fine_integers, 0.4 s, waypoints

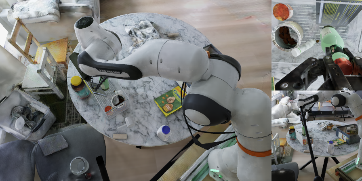R 708 204 197, 0 0 -100, 99 -10 0, 26. Camera 220 382 971, 35 -29 -89, -64 -76 0
70770,20353,19680,-23304,-21051,47,2601

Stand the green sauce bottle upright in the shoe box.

70963,18715,29697,-23515,-20811,169,8
